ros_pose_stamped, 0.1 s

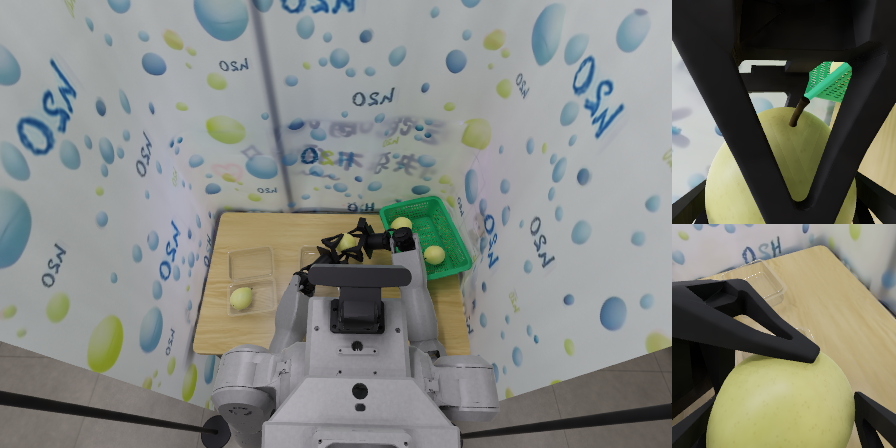R 519 16 190, 15 89 -43, 96 -23 -16, 79. L 519 27 184, 77 -63 -8, -37 -34 -86, 73. Camera -115 30 1343, 53 2 -85, 3 -100 -1
right_pose: {position: {x: 0.5193, y: 0.0158, z: 0.1903}, orientation: {x: -0.689, y: -0.489, z: -0.377, w: 0.381}}
right_gripper: {position: 0.0794}
left_pose: {position: {x: 0.5193, y: 0.0271, z: 0.1835}, orientation: {x: -0.474, y: 0.563, z: -0.666, w: 0.121}}
left_gripper: {position: 0.0734}

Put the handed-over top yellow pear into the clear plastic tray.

right_pose: {position: {x: 0.5194, y: 0.0159, z: 0.1902}, orientation: {x: -0.689, y: -0.489, z: -0.377, w: 0.380}}
right_gripper: {position: 0.0900}
left_pose: {position: {x: 0.5191, y: 0.0270, z: 0.1848}, orientation: {x: -0.474, y: 0.563, z: -0.666, w: 0.121}}
left_gripper: {position: 0.0678}
